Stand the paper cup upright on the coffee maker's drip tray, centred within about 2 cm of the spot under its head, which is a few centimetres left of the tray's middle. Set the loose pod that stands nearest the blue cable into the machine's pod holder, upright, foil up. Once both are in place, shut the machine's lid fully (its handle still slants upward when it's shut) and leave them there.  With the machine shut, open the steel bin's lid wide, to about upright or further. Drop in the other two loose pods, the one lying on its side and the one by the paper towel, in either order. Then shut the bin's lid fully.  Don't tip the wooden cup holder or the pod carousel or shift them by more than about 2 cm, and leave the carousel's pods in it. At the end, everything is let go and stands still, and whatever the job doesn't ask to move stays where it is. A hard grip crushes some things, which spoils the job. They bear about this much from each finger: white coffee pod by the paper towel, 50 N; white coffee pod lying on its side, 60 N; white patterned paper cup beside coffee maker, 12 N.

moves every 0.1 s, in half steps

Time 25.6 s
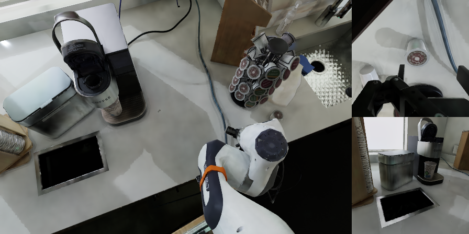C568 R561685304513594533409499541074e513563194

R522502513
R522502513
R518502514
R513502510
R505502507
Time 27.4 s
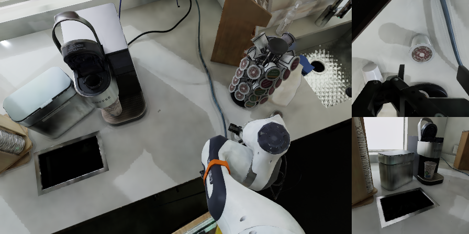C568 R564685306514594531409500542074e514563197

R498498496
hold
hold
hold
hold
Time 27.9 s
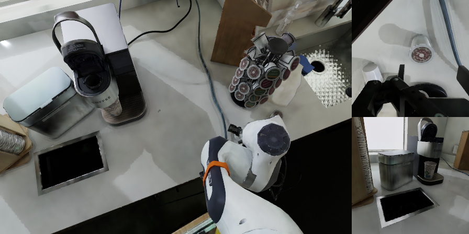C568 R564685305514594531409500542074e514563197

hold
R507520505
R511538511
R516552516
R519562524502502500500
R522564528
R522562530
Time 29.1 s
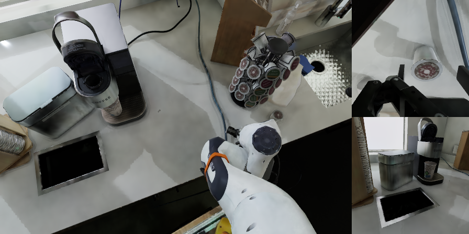C568 R566698307514594530410500544074e519565209

R516526528
R515526526
R513526527
R513524527
R513524525
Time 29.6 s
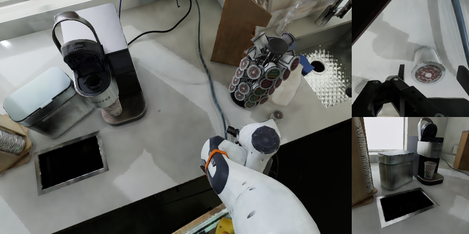C568 R566700308514594530410499544074e520566212

R513520525
R513516523
R511512521
R511510521
R510510519
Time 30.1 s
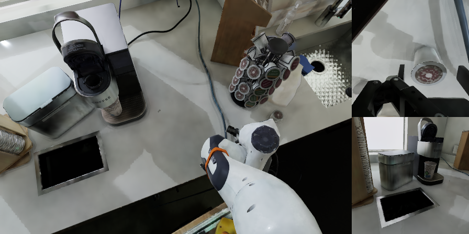C568 R567701309514594530410499544074e521566214

R510510517
R507510511
R505506505
hold
hold
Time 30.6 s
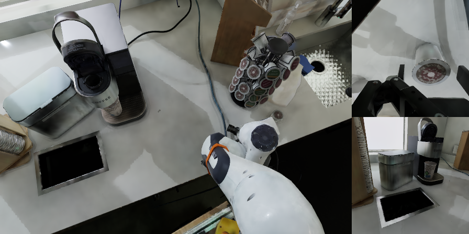C568 R568703311515594531410500543074e522567217

R500496498
R500496498
R498496498
R498496496
R498496496
R498496496
R498496496
R498496496
R498496496
R498496496
R498498496
R498500496
R497502494
R498502496
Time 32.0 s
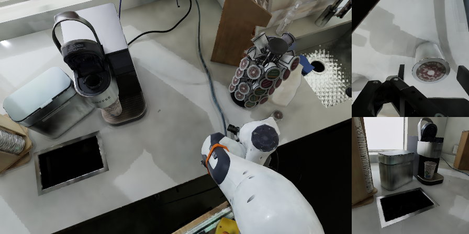C568 R568703311515594531410500543074e522567217

hold
hold
hold
hold
R500500500500500500460
R500500500500500500460
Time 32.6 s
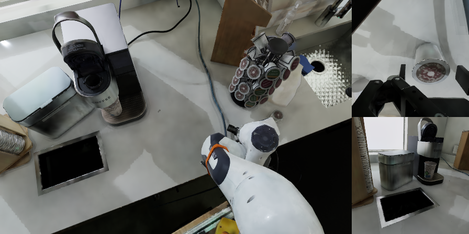C568 R568703311515594531410500543066e522567217

R500500500500500500460
R500500500500500500460
R500500500500500500460
R500500500498500500460
R500500500500500500460
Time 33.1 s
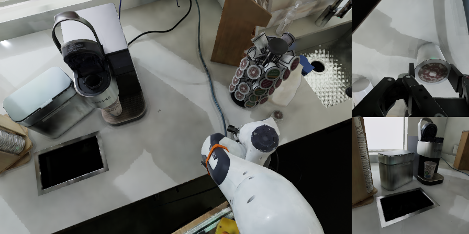C568 R568703311515594531410500543050e522567216

R500500500500500500460
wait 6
R498474496
R495448493
R483424492498498500490
R473406491500496500490
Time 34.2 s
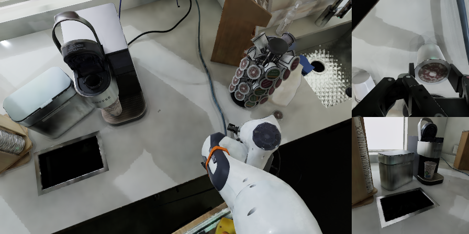C568 R567699311514594531409500541050e520566213

R443398499500490500490
R416398506500484500490
R403416510500482500490
R403432512500482500490
R413446511500484500490
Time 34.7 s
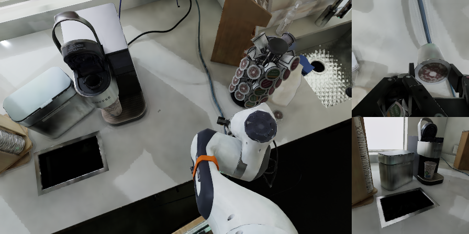C568 R552680314511594533405500530050e513563196

R419454510500484500490
R419454514500484500490
R421454516498484502490
R420452518498482502490
R418448522500482502490
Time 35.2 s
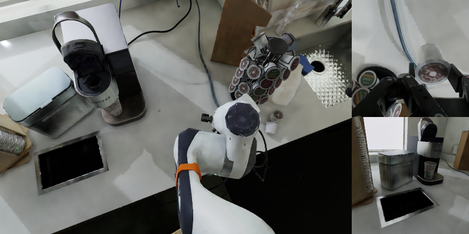C568 R537672315507594534402501518050e511564189

R421448526500480502490
R407442530500476502490
R395434533498472502490
R395434533498472502490
R401438532498474502490
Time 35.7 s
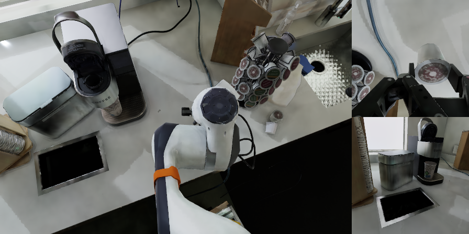C568 R519661319503594534400501504050e510564185

R413446529500476502490
R417450528498476502490
R417452528498476502490
R417452530499476504490
R415450533499478504490
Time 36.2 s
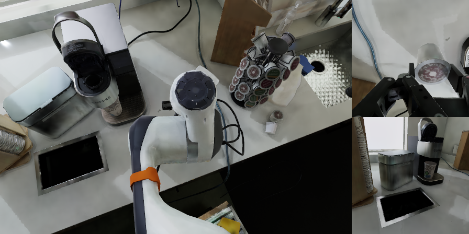C568 R504652322498594535401502490050e510564184

R413450533498478502490
R414454535498478502490
R412456537496478502490
R410458539496478502490
R412460541497480504490
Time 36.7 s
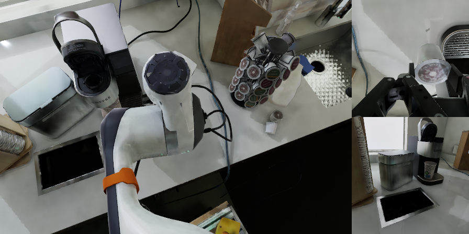C568 R489642325494594535402502478050e510564185

R411460543497480504490
R409460544497480504490
R411460543496482502490
R409460544496482502490
R407460544496484502490
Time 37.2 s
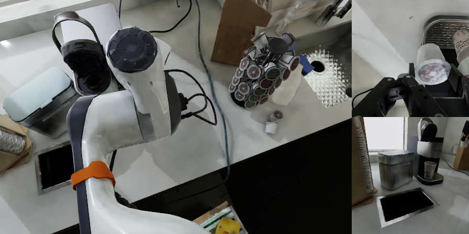C568 R474633328491593534405502468050e509564190

R409460544496484502490
R407462544494486503490
R405462544494486503490
R407464544496488502490
R402472542496490502490
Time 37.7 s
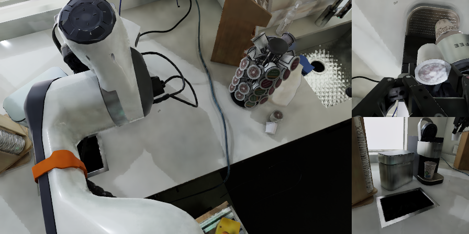C568 R459624331487593533409502459050e508564196

R398478541496490502490
R400482539496492500490
R406492536496494500490
R415498533496496500490
R427504531496496500490
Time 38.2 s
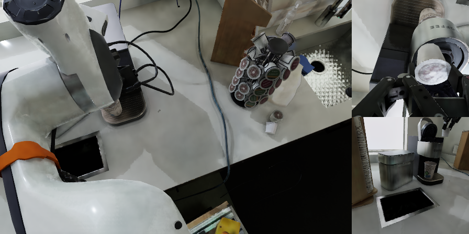C568 R444620333485594532411501454050e505564203

R439506528
R449506527
R459506525
R465506523496500502490
R466508522
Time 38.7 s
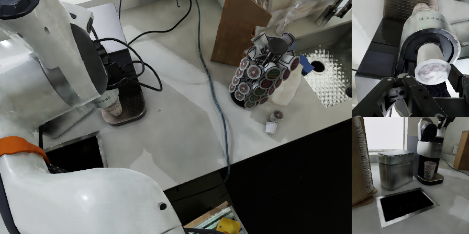C568 R436620334484594531412501452050e504565208

R468508520496498502490
R468510520
R470510518
R470510518
R474510519
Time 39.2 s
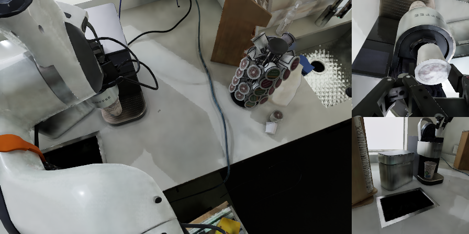C568 R433620334483594531413501450050e503565209

R480508519
R484508518
R486508518
R486510518
R486510518
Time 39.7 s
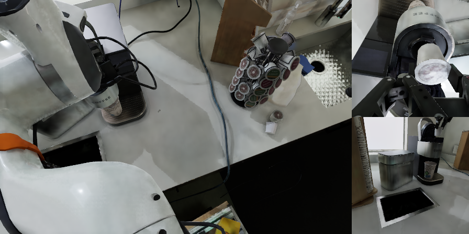C568 R433620334483594530413501450050e503565210

R486510518
R490506513
R493502509
hold
R500496498
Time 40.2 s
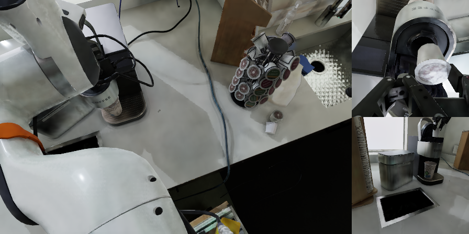C568 R431621337483594529413499451050e502566213

R501496496
R503498496
R503500496
R503500496
R503500496
R503500496
R503500496
R503500496
R503500496
R503502496
R503502496
R504502498
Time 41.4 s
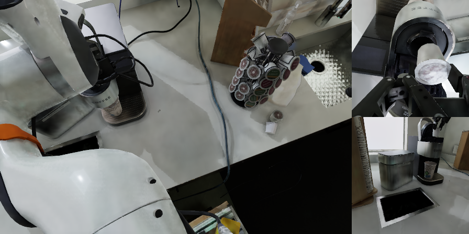C568 R431620337483594529413500451050e502566213

hold
hold
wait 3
R499512512
R499522524
R498528529
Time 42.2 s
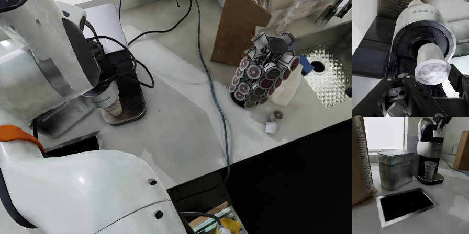C568 R432622336484594529413500451050e502566213

R494530533
R492526531
R491522525
R491514521
R490508519
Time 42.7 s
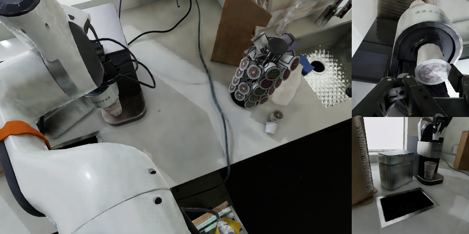C568 R432626338484595528413500451050e502567215

R492504519
R492504519
R492512517
R492520517
R492530515
R494536513
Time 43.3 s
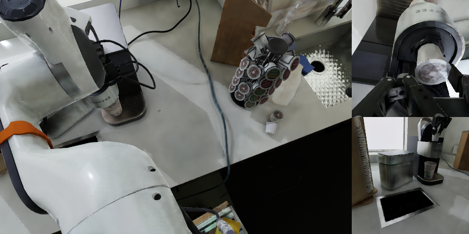C568 R431628339484594529413500451050e502567215

R494536513
R495534511
R495528509
R497524508
R497522506
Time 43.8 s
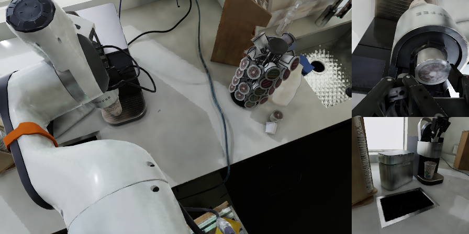C568 R431632339483594529413500451050e502567216

R497520506
R497520506
R497520506
R497516506
R497512506
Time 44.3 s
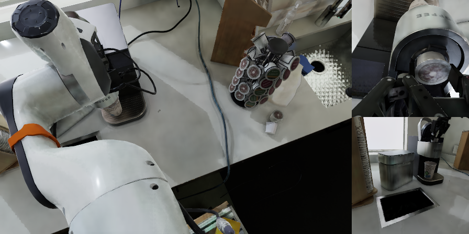C568 R431635339483594529413500451050e502567216

R497508506
R499508506
R499506506502498500516
R499504506502498500516
R499502504502498500516
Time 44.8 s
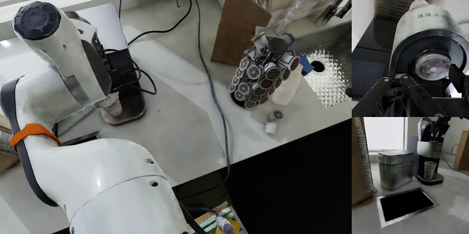C568 R431636340483594530413500451059e502567216

R498498502500498500511
hold
R498496500
R498496500
R498496500
R498496500
R498496500
hold
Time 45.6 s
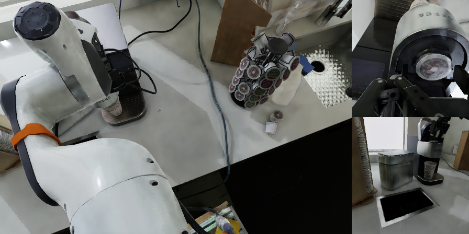C568 R431636340483594530413500451066e501567217

hold
hold
hold
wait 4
R499476492
R498450484
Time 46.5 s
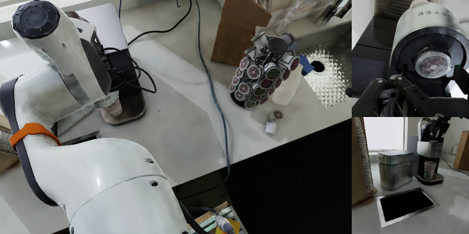C568 R431635340483594530413500450066e502567216

R500406484504500503476
R502374482511500507476
R504356487517502508460
R505352491519502510460
R497376523519502510460
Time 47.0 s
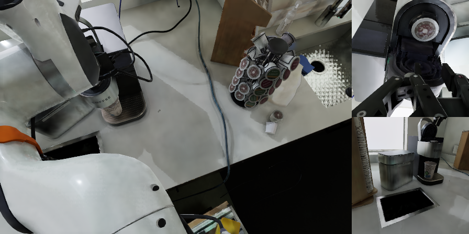C568 R429611341478590539413500451030e502566212

R487400556519502510465
R478446581515502508475
R472480598511504507484
R468504603511504505493
R469522591508504503500
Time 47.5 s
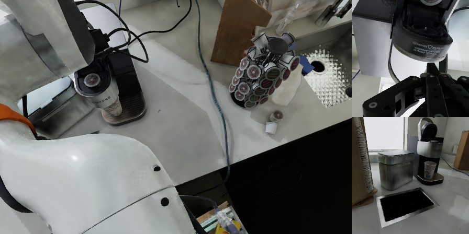C568 R427602352474585545413500451000e501568218

R471532574506504501500
R476536553506504503500
R482536536508504503500
R495528511511506505500
R506520487515506504500
